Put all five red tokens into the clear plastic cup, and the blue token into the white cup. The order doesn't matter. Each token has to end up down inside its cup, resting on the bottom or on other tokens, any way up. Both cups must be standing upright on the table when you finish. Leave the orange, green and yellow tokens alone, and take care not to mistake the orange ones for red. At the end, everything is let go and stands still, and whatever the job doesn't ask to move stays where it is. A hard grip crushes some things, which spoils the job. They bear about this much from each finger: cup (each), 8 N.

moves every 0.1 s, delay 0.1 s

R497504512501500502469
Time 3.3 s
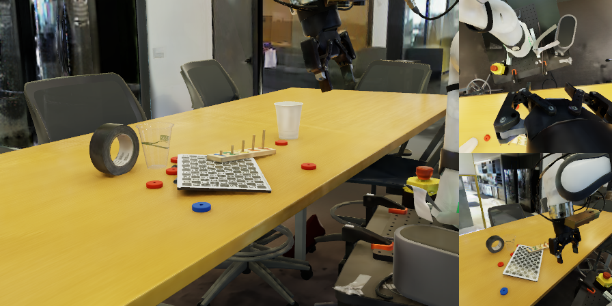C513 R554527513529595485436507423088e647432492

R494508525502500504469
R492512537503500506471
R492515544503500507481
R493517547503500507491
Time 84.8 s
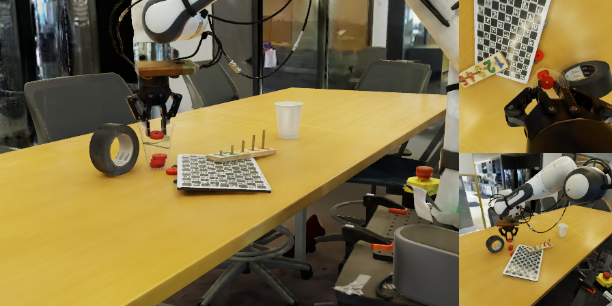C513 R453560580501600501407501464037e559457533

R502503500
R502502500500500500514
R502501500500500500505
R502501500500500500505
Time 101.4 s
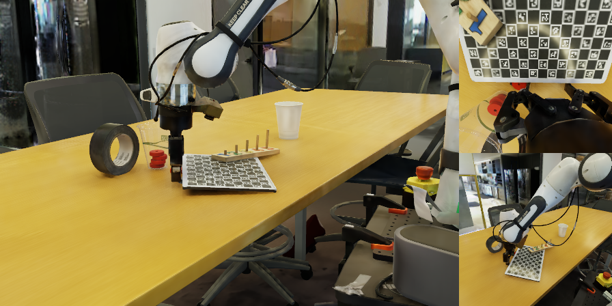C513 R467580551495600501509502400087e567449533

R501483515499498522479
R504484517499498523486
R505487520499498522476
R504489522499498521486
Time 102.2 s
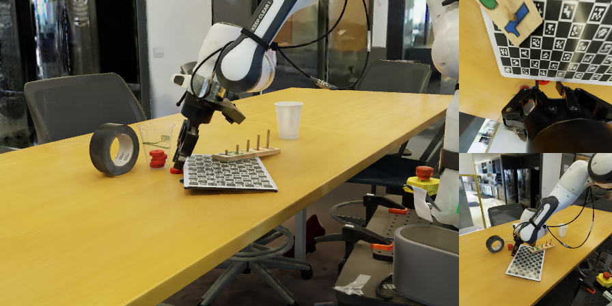C513 R467576566463593501513506401050e576446542

R494500506498501503500
R493501505498501503500
R492502503498501503500
R490503500498501503500
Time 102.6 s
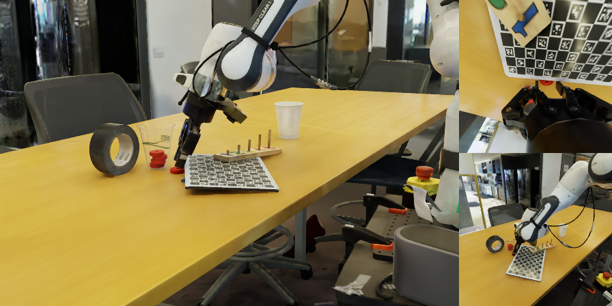C513 R467576568462593501514506401050e577446544

R490505498498501502500
R490507497498501502500
R490506497498501503500
R490507497499501503500
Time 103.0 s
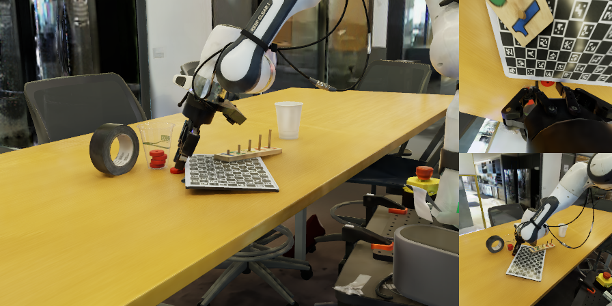C513 R467577568462593500514506401050e577447544

R491507497
R491505497
R492504498
R492502499
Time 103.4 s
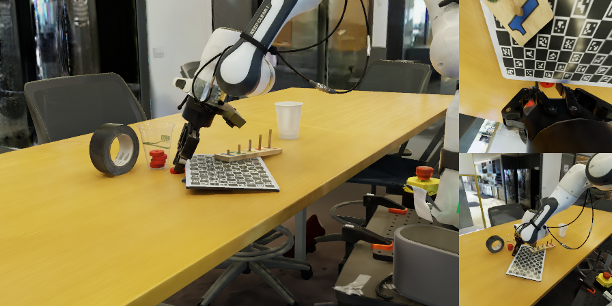C513 R466578568461592500514505401050e576448545

R492502499
R492501499
R492501499
R492501500
R494500500
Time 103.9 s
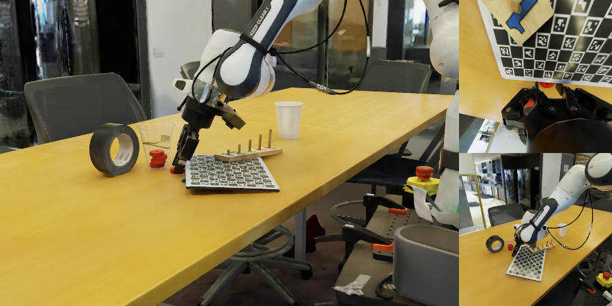C513 R466579567461592500513505401050e575449545

R496499500
R498499501
hold
hold
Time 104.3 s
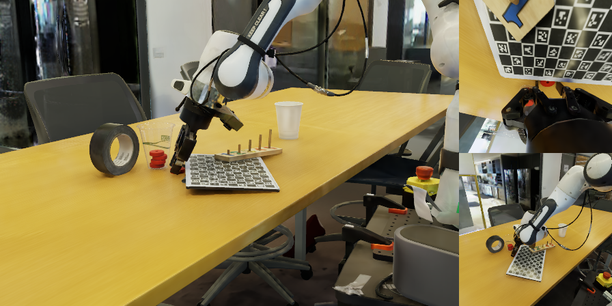C513 R464579567460591500513505401050e575449545

hold
hold
hold
R501500499500500499460
R501500499500500499460
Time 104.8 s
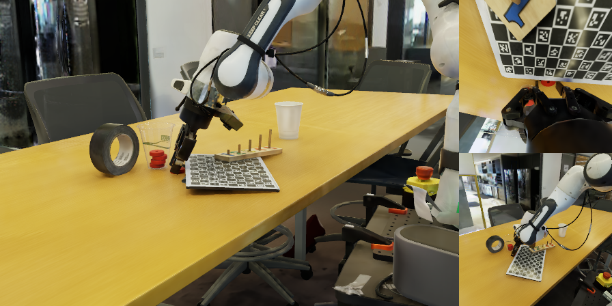C513 R464579568459591500512506401049e575449545

R501500499500500499460
R501499499500500499462
R501500500500500499463
R501500500500500499463
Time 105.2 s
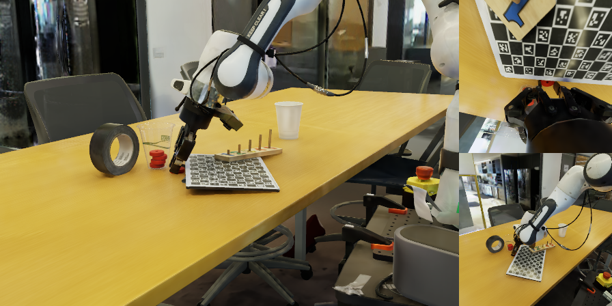C513 R464579568460591500513506401037e574449545

R501500500499500499463
hold
hold
hold
hold
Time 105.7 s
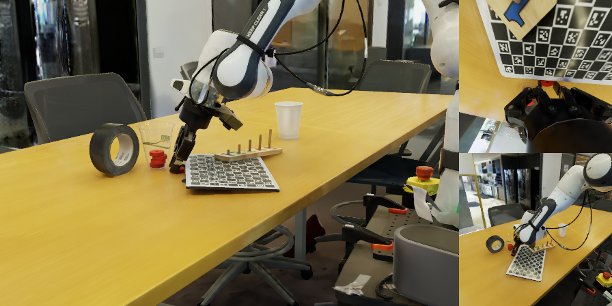C513 R464579568460592500513506401037e574449545

R500499492
R499498485
R498496475
R497495467
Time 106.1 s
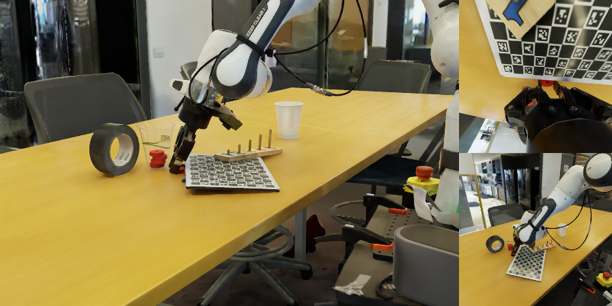C513 R464579567460592500513505401037e574449545

R498488464
R501482466
R506469478
R511459489502503500490
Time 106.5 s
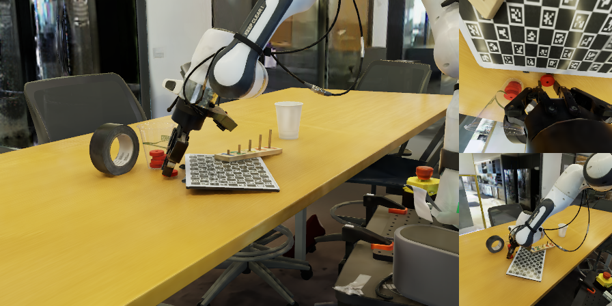C513 R460577557460592497515504401037e573448541

R515451496502503500490
R516448497
R518448496
R518450496
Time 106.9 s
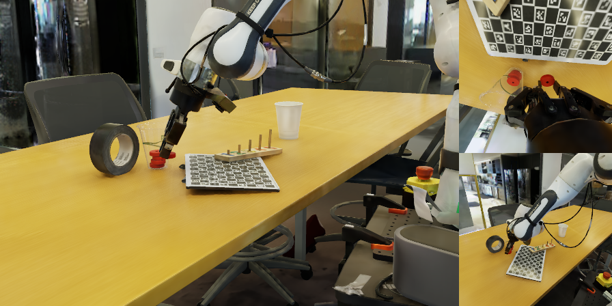C513 R460565555459591499513505401037e578442536

R518452500501501495490
R517454503501501490490
R508462515501501487490
R496468527501503486490
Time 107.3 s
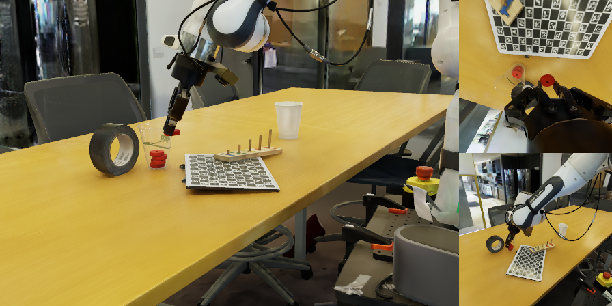C513 R464552555465594499513504401037e585436531

R486481538501504485490
R480494545502504485490
R475505545502503486490
R473512540501503488490
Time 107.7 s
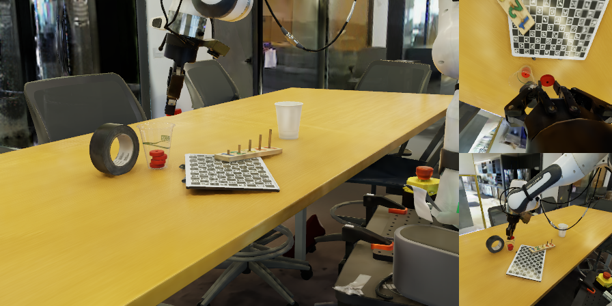C513 R463543563480598499512502401036e584437532

R474513535501503489490
R478511526502503493490
R481508523502503494490
R484506521503503495490
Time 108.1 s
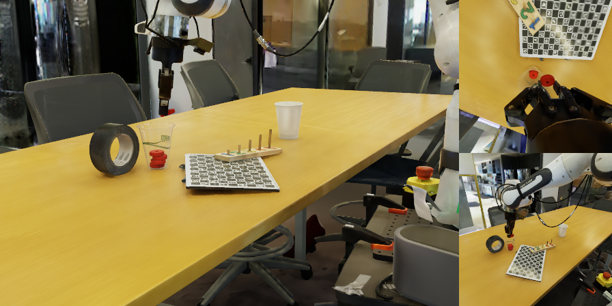C513 R459545571490599497512499401036e576444538

R486504520503503495490
R487504520504503495490
R488505519504503496490
R489506519504503496490
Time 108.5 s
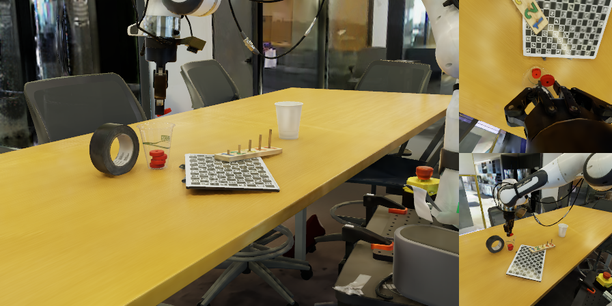C513 R457545574495600497512498401036e571449540

R490506519504503496490
R490506519504503496490
R491505516504503497490
R492505513504503498490
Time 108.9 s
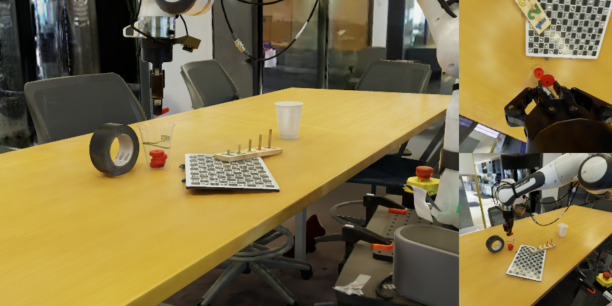C513 R455545576498600497511497401036e568452541

R494505511504503499490
R496505511504503499490
R497504511504503499490
R497504508503502499490
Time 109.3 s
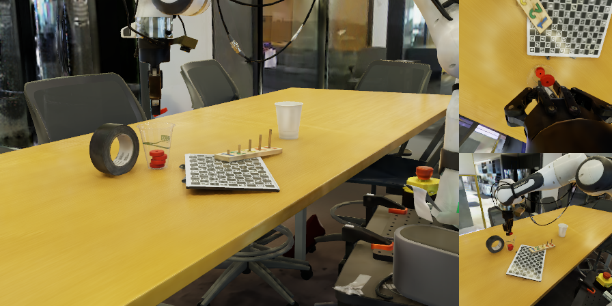C513 R454546578499600498510498401036e567454542

R498503505
R498502502
hold
hold
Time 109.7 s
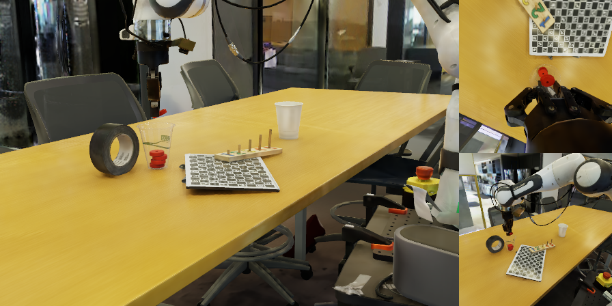C513 R453547579500600500509500400036e566455542

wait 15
R502510500
R502520500
R501529500
R499536501
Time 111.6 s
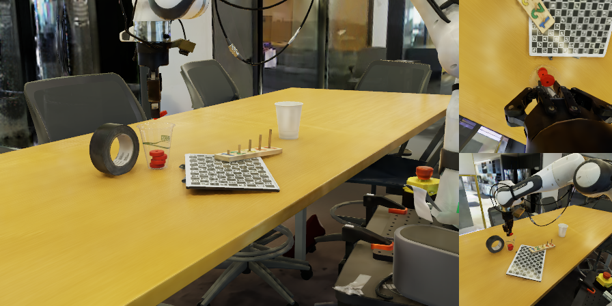C513 R454549579501600500509500400036e565456542

R497535502
R496532502
R495523502502500503490
R495516502502500503490
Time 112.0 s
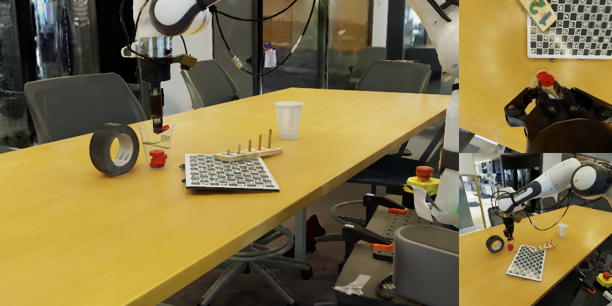C513 R455558579502600499509499400036e564458544

R495510502502500503490
R496506502
R496504502502501502514
R496504502502501502505
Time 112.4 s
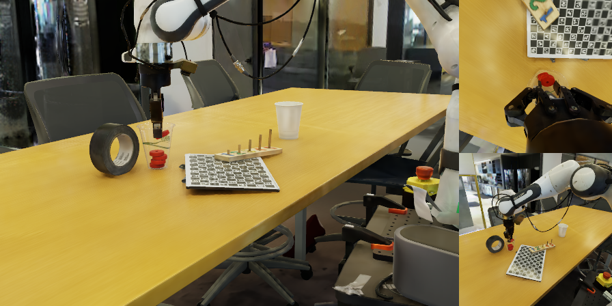C513 R455560579501600499509499400036e564458544

R496504502502501502505
R496503502
R497503501
R498503501
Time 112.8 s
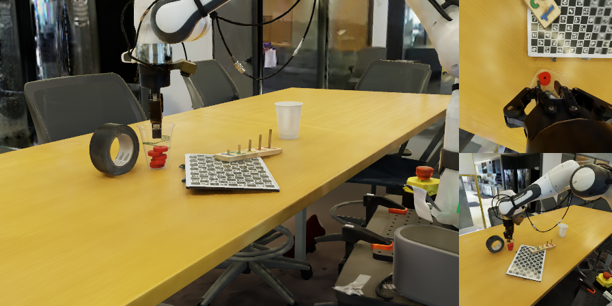C513 R454560579500600500509500400041e564458544

hold
hold
hold
hold
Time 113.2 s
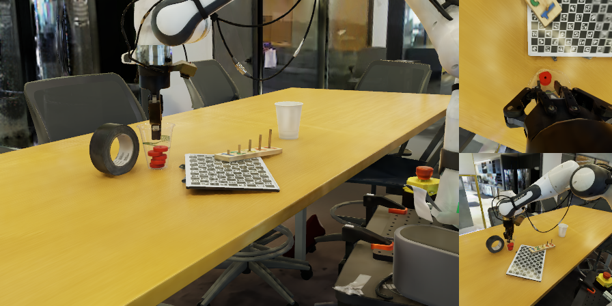C513 R454561580499600501508501400041e564458544

R500485500
R500470500
R506457499
R513448497
R529456492
R542469487497500498500
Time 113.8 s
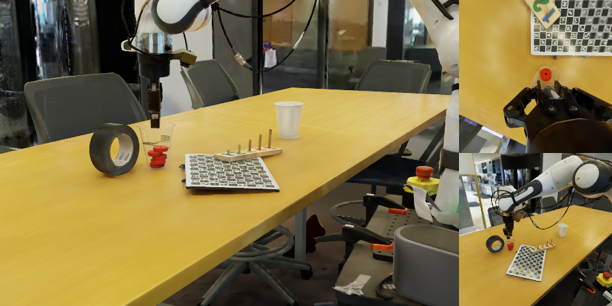C513 R453552581498600503508504400041e566455542

R554484483496500498540
R561493481496499498540
R561496481496499499540
R561496480496498500535
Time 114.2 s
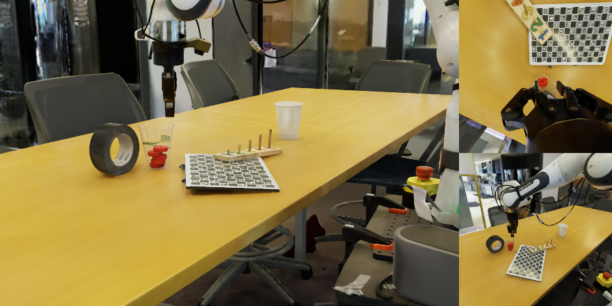C513 R465547579500600503506503400058e574446539

R560495480497498501526
R559494480497497501517
R559493480498497501508
R558493480498497502500
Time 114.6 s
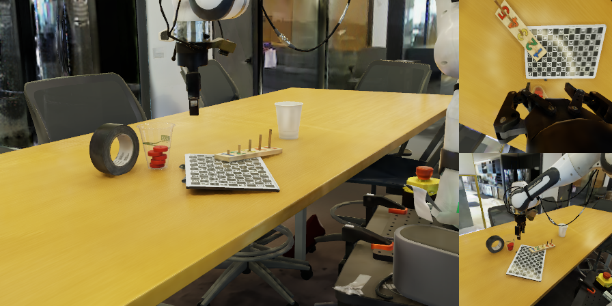C513 R480548576501600502506502400088e583438533

R557493480498497502500
R557494480498497502500
R556495481498498502500
R555497482499498502500
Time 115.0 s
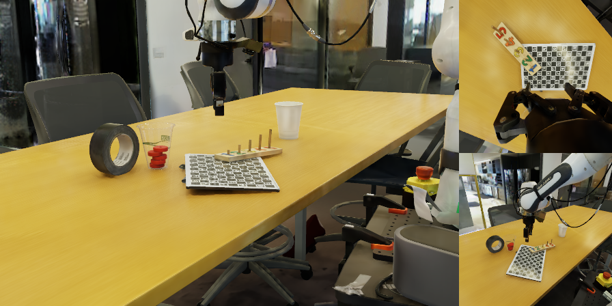C513 R495548572501600501506501400088e593432526

R554500483499498502500
R554503484499497502500
R552508485499497502500
R549512486499497502500
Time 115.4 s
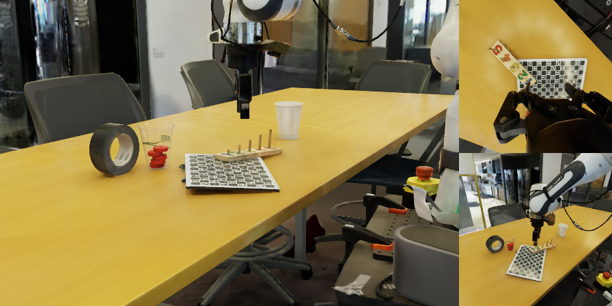C513 R509550568501600501506501400088e602428518

R544518487499498502500
R540524488
R532530490499498502500
R526535492499497502500
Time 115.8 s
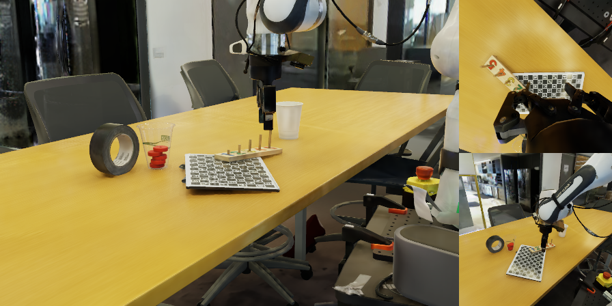C513 R522557565501600501506501400088e607426513

R517539494499497502500
R509540497499497501500
R503532499
R499530502
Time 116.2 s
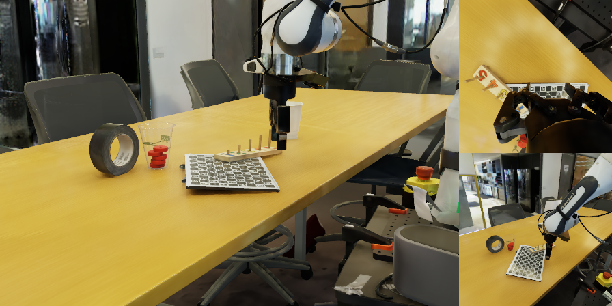C513 R528568562500600501506501400088e605427515

R496526503
R495524504
R495522503
R496517503
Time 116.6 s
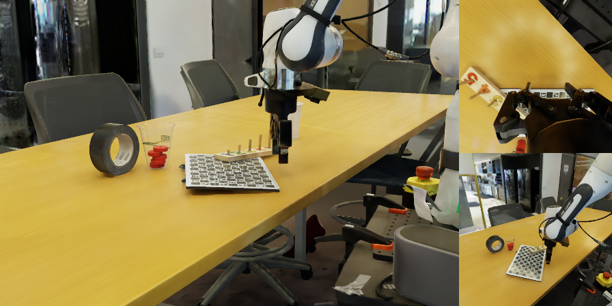C513 R529576562500600501508501400088e601428520

R495514503
R494511503
R494510503
R493509503
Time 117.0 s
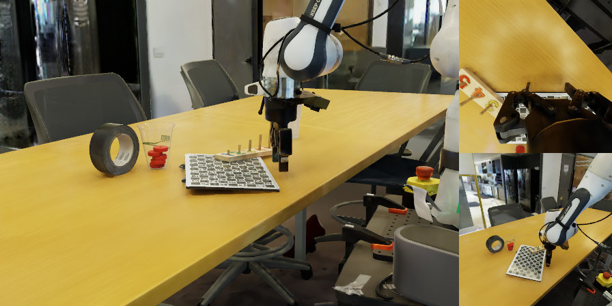C513 R529580562500600501508501400088e598429524

R492508504
R491508504
R491506504
R491504504
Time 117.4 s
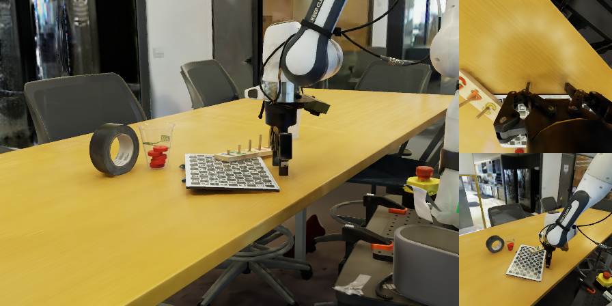C513 R529582562500600501508501400088e596430525

R491502504
R491501504
R493500504
R495500502
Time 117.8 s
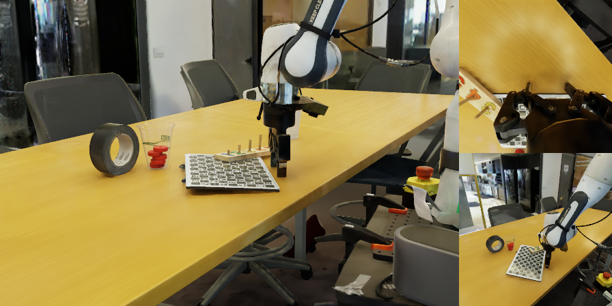C513 R527583562499600501508501400088e595431527

R499500501
hold
R502500499
R502499499
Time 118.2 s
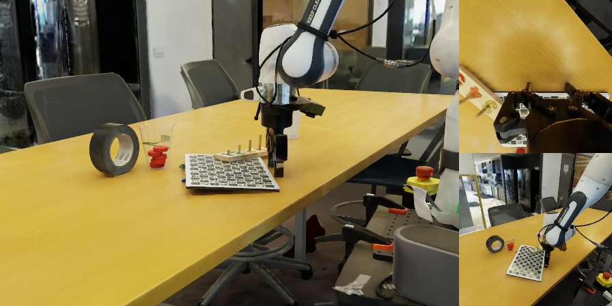C513 R526583563499600501508501400088e595431528

R501499498
R501499498
R501499499
hold
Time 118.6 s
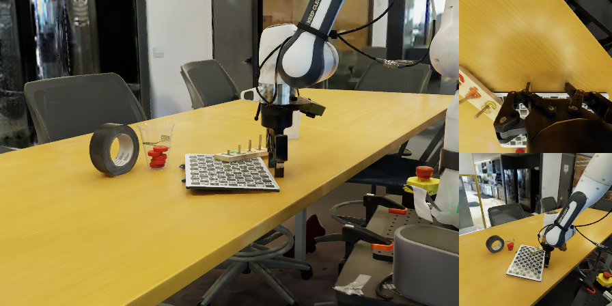C513 R526583563499600500508500400088e595431528

hold
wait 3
R497499499
R494499499
R491499498
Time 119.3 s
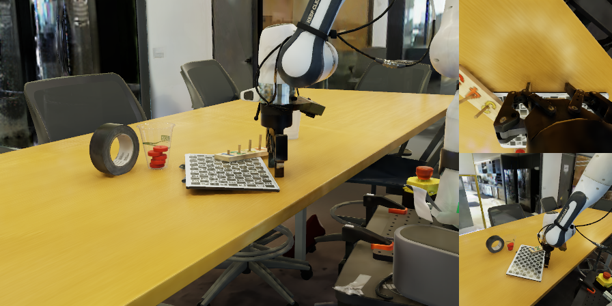C513 R526583563500600500508500400088e595431528

R489500497
R488501496
R487502496
R488503495
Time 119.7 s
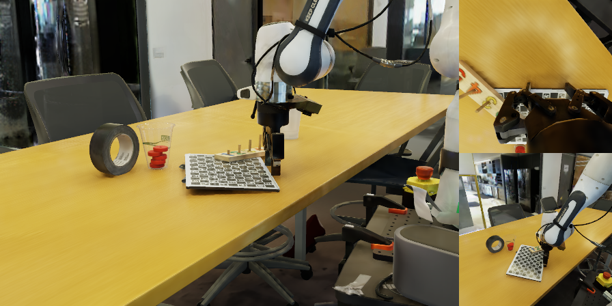C513 R524582563499600501509501400088e594431528

R488504495
R489505495
R492505495
R496502496
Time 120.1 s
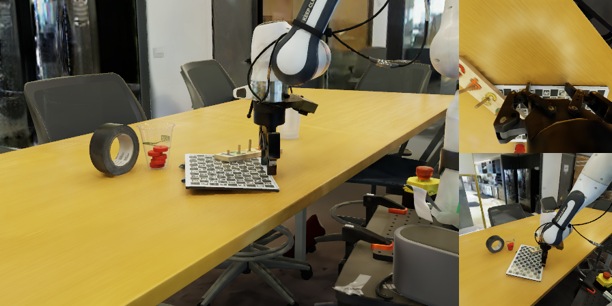C513 R522582563499600501508501400088e594432528

R499499496
R503487497
R505475497
R507456497
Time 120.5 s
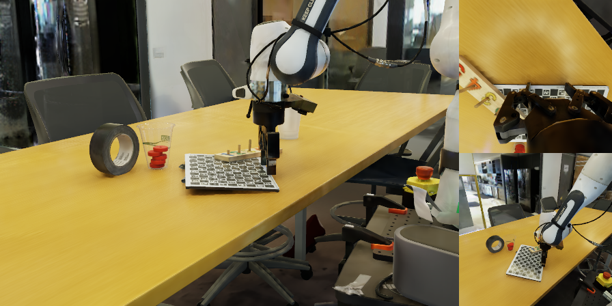C513 R522581563500600501508501400088e595431527

R509440498
R510430498
R511425498
R510433496
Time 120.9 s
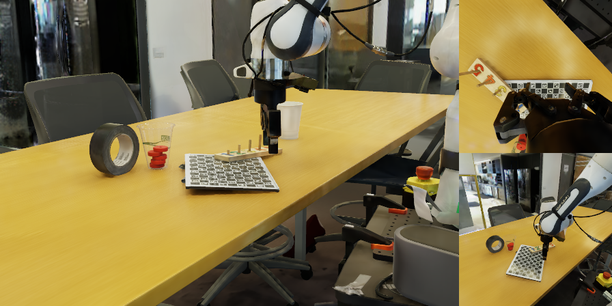C513 R524566563502600501507500400088e603428517

R508442495500499503500
R505464494499499503500
R502481494498499503500
R500494494497498503500
